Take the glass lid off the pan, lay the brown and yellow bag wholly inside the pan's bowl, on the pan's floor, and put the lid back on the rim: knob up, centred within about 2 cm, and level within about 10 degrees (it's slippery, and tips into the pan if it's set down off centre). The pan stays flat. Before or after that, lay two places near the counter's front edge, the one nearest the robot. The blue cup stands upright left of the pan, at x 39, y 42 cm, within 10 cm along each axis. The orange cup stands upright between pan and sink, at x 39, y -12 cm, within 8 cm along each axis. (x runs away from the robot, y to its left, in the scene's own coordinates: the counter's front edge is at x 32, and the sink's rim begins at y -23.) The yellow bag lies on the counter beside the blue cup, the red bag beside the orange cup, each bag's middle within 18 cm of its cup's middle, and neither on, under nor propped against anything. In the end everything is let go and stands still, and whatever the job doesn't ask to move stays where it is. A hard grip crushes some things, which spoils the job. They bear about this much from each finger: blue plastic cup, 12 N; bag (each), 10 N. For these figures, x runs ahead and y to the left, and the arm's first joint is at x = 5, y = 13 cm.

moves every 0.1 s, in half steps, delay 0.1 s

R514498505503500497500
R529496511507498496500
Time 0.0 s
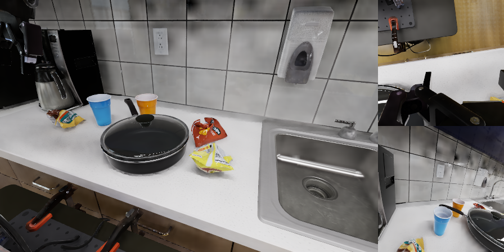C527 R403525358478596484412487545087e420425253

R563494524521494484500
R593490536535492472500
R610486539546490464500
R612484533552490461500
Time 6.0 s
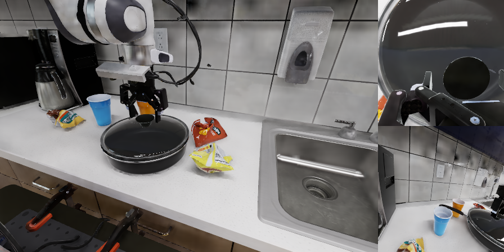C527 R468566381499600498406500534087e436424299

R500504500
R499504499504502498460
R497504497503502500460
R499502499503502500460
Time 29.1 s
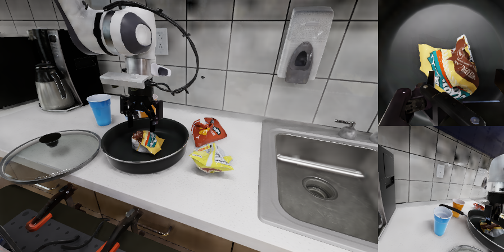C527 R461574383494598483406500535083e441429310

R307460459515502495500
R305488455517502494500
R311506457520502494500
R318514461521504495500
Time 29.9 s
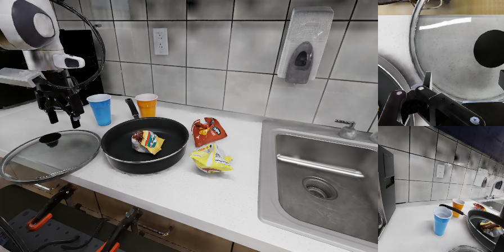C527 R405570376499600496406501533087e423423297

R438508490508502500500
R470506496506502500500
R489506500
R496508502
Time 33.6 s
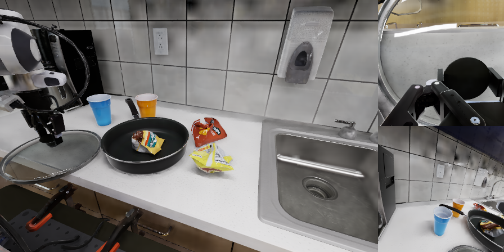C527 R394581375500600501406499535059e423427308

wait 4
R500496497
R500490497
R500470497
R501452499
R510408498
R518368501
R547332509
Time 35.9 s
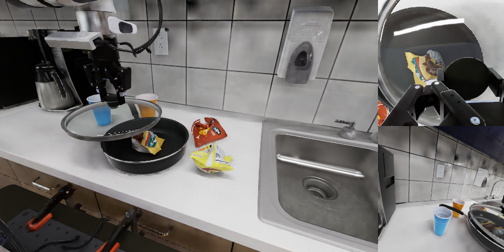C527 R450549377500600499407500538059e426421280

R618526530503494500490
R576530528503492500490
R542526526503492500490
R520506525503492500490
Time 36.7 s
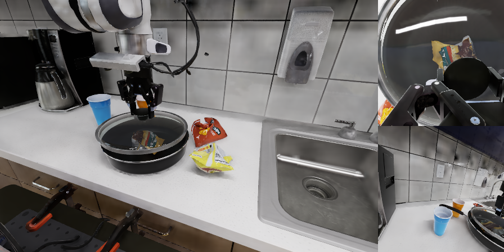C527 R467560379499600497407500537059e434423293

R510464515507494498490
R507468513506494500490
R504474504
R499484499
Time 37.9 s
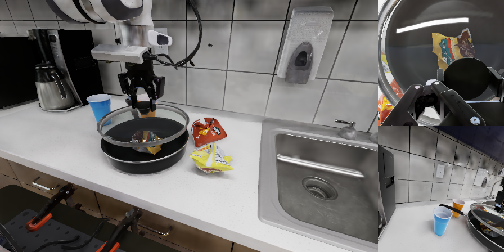C527 R468556381499600500406499534059e432422291

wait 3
R501514501
R501528501
R501544501
R502556504
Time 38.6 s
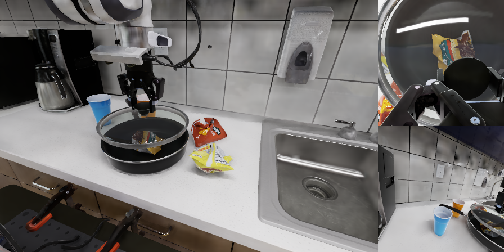C527 R468557381499600500406499534059e433422291

R503556506
R503552508
R504540510
R504530510
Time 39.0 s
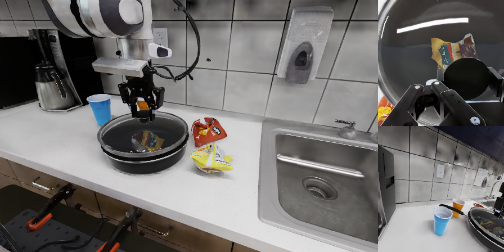C527 R467563380499600499406499534059e435423295

R506520508
R506514508
R506510508
R506510508
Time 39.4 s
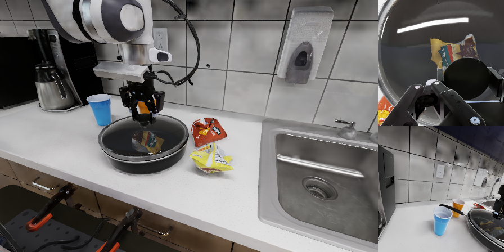C527 R467566380498600499406499534059e435424297

R506510508
R506510508
R506508506500500497528
R504506504500500497528
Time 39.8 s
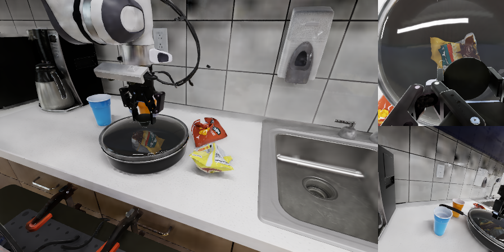C527 R467566381499600500406499534059e436424297

R504504504500500497528
R501506499499502499520
R498510493497502500511
R498510493
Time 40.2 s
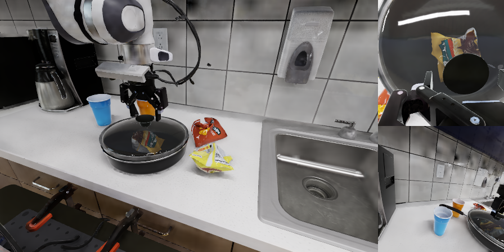C527 R468565382500600501406499534086e436424298

R498510493
R497508494
R497504497
hold
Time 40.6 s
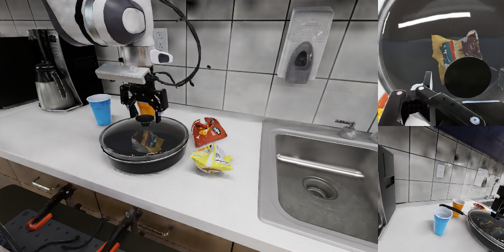C527 R468567381499600500406499535087e436424298

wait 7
R497484500
R499468501
R481442517
R463422533
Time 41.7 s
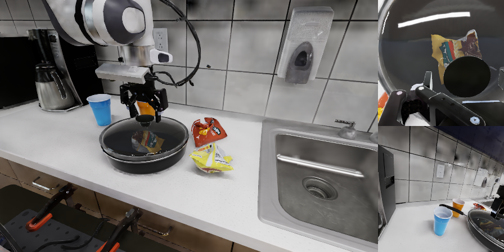C527 R468566382500600500406500535087e436424298

R421430571502500507460
R386446601503500511460
R363474623503500517460
R353498633503502523460
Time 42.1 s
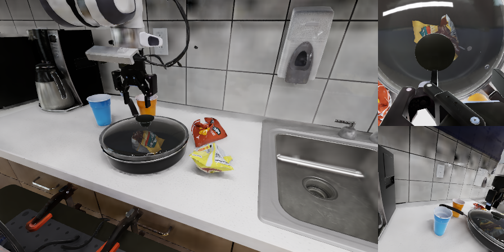C527 R458556392499600503406498534068e433424297

R354514640502502524469
R359522644501502525479
R373524636500502523490
R385522626499502521500
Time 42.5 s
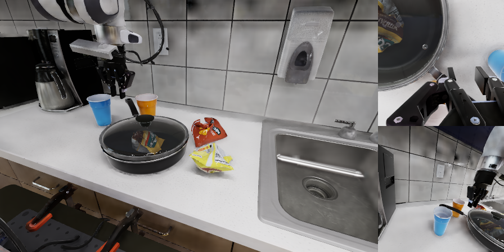C527 R437555411491599507406489533032e432427306

R414518595498502517500
R438514571496502513500
R464508543496502510500
R479504524496502507500
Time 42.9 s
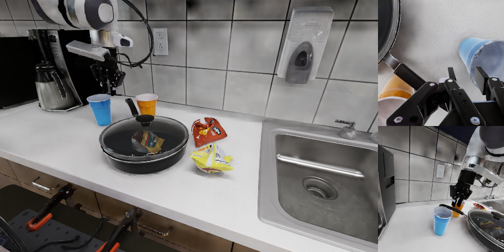C527 R424557424485599508407484533032e433432317

R488502513497502506500
R489500506497502506500
R489502503497502506500
R490502502497500506500
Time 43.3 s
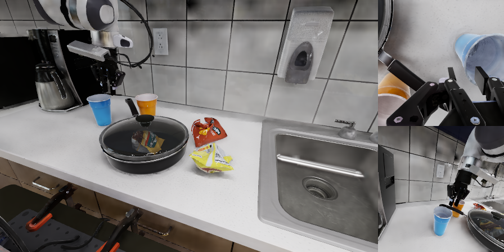C527 R424557427485599508407483534032e433433319

R490502502
R493502502
hold
hold
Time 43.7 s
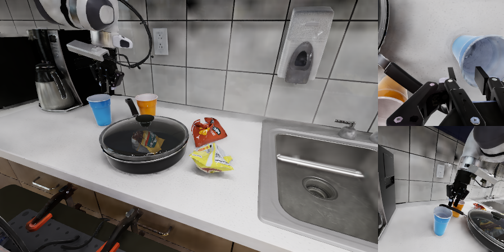C527 R422558427483598507408482535032e433433319

hold
hold
hold
hold
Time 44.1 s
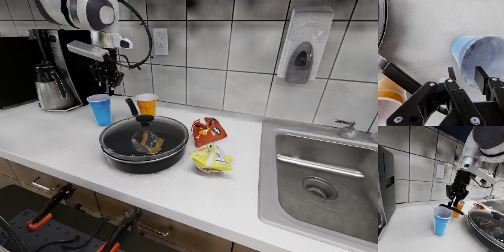C527 R422558427482598507408481534032e433433320

hold
hold
hold
hold
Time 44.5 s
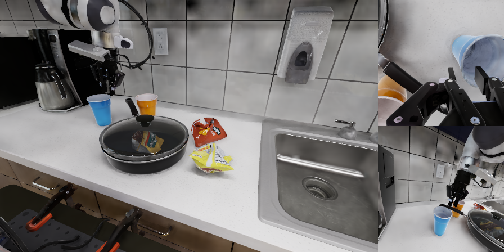C527 R422558427482598507408481534032e433434320

hold
R496516499
R492534500
R484568502
R479596508
R482600510
R483592512
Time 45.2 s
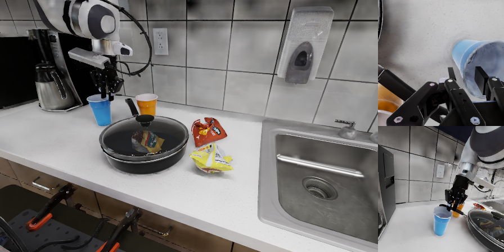C527 R420565426481598505408481534032e434436323

R487568510
R492546511
R496526513504500496500
R497516514504500496500
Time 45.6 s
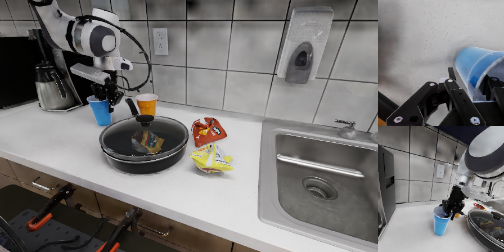C527 R418576426480598505408480534032e435441329

R500508514504500496500
R500506514503500494500
R500506511503500494500
R500506511503500494500
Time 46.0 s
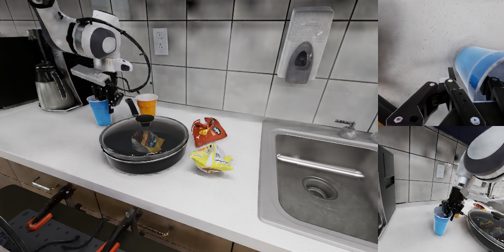C527 R418577427480598505408480534032e435441330

R502506510503500494470
R503506508503500494470
R503506508503502494474
R503506506501502496484
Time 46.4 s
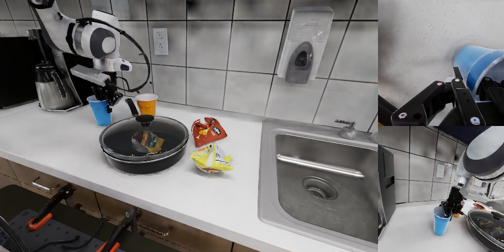C527 R418577427481598505408480533013e434441330

R503504503503502497494
hold
hold
R501502496
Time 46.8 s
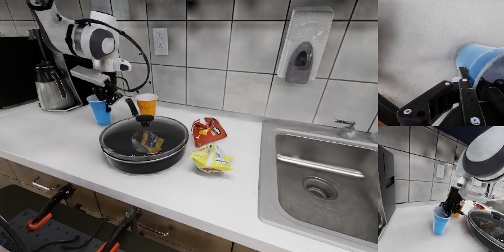C527 R418577428482598507408481534003e434442331

R501502496
R501502496
R501502496
R501502496
R501498496
R501492496
R500480494
R500466494
R495450482
R491432469
R488434461
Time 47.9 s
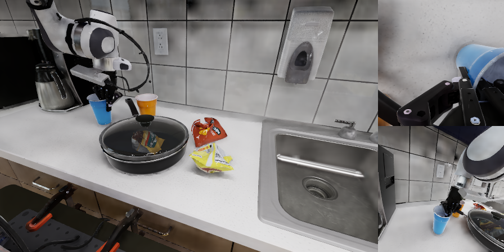C527 R418576429483598508408481534003e433441330

R484440456
R484456462
R487468471
R488476478
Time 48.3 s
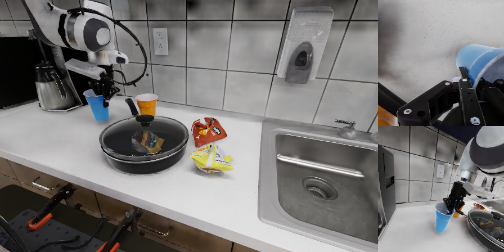C527 R418571426484598508408482534003e432437325

R491478483
R491480486
R491480489
R491482492
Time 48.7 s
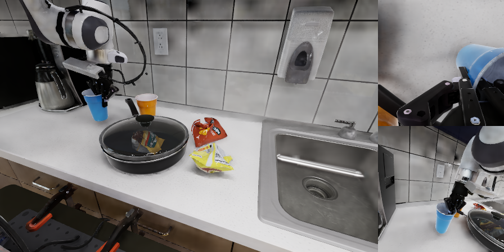C527 R417569424484598507408482534003e432436324

R496490496
R500496497
hold
R503506500
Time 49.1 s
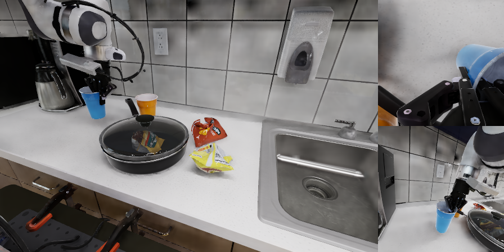C527 R416567423483598507408482534003e432435322

R503504503
R502504504
R500502506
R499502504
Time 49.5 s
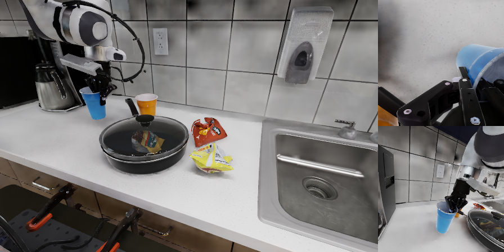C527 R416567423483598507408481535003e432435322

R499504504
R499504504
R500504506
R500504506
R494500492
R490494479
R473492438499500499497
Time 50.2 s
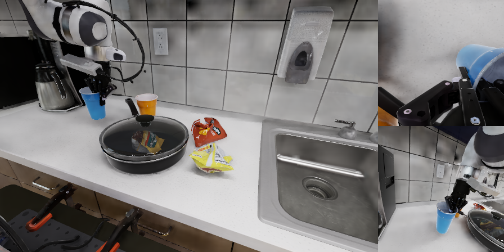C527 R416568422482598506408481534003e432435322

R460488400
R446486360500502494497
R438484333501502493497
R438484322503504491497
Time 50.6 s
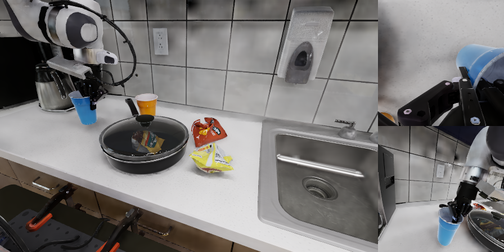C527 R409569411481598504407481533003e430432317

R440486320503506491497
R454500348503506491497
R468512378504506493497
R486524425506506494497
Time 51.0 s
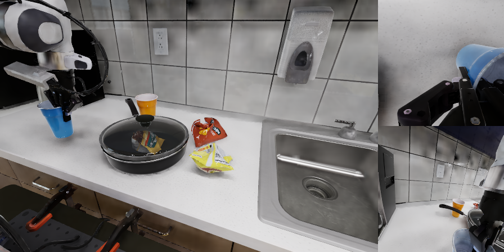C527 R399570388483599503407483532003e424426304

R496534460504508496497
R501532484503508497497
R500528497503506497497
R497522503501506499497
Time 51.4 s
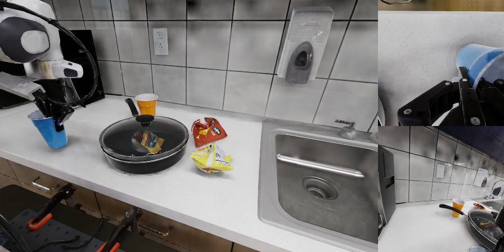C527 R398574381485599504407485532003e423425302

R497518503
R497510503
R497504506
R497502506503504497540
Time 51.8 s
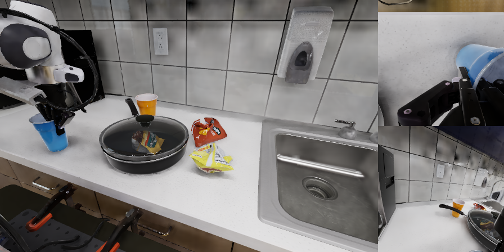C527 R398577380485599504407485533003e423426304

R497500506503504497540
R497500506503504497537
R497500503501504499528
R500502500501502499518
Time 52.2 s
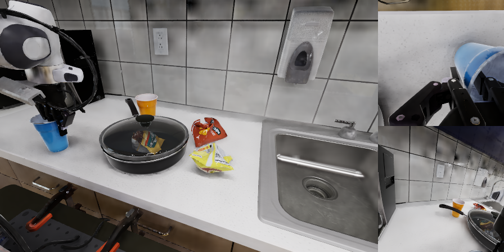C527 R398577381485599505407485534030e423426305

R503502500501500499509
hold
hold
hold
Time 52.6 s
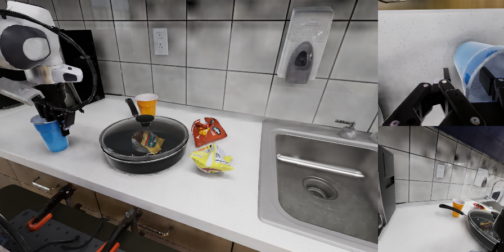C527 R398577381486599505407485534044e423426305

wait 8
R500484500
R500470500
R499432499
R498398496
R515372487
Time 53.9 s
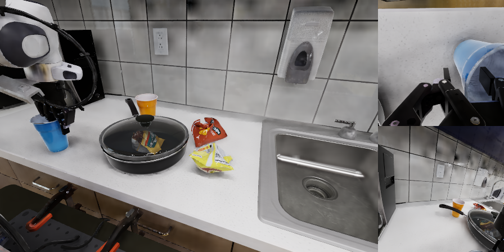C527 R398574382486599506407485534044e423425301

R531358480
R577376457499502501540
R616402437497500500540
R651442418497498500540
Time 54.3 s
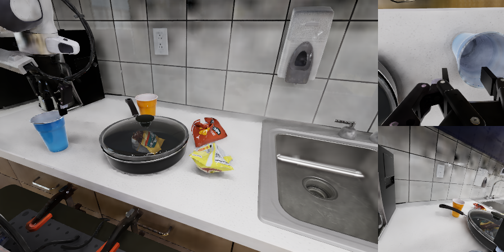C527 R403557380488599506407486534052e422421284

R668470406496496499530
R673490409497494497520
R675498416497494494511
R675506430497492494500
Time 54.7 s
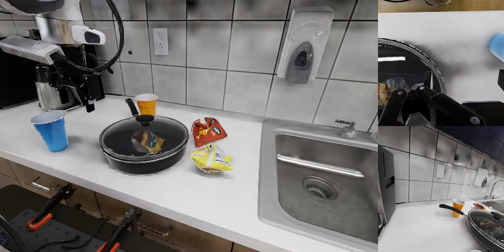C527 R428552370489599505407488535086e422421269

R677514442497492494500
R680522457494492494500
R682530469494492494500
R684540485494492494500
